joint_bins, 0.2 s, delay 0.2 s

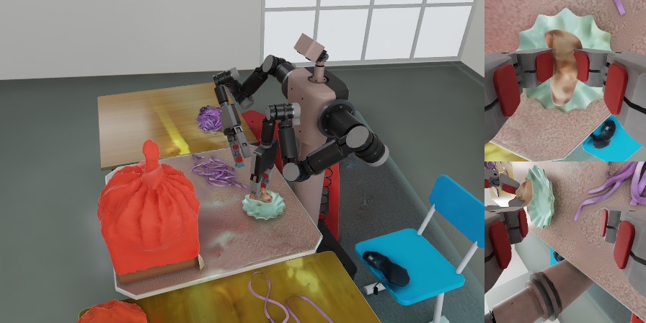R joints -64 64 -123 128 74 -87 -120, 298 -106 125, -7 74 -67, 5 -67 -74, 106. L joints -134 -113 151 -108 -42 134 -42, 306 122 93, 4 -10 -99, -82 -58 2, 21. Camera 877 1473 1264, -28 -78 -56, -94 34 0

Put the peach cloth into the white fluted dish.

128 128 128 128 128 128 128 255 147 139 146 119 143 116 129 49
